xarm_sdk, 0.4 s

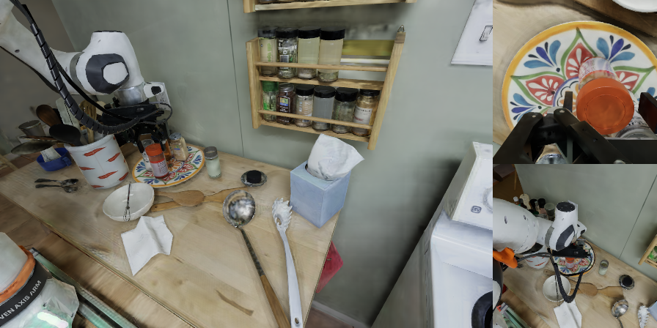R 455 91 119, 1 -1 -100, -53 85 -1, 68. Camera 32 -528 525, 68 43 -59, 48 -87 -8
arm.set_servo_cartesian([454.9, 91.4, 119.2, -179.4, 0.2, -148.3])
arm.set_gripper_position(658)

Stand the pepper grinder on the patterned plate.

arm.set_servo_cartesian([471.1, 119.7, 185.8, -179.4, 1.7, -151.5])
arm.set_gripper_position(849)
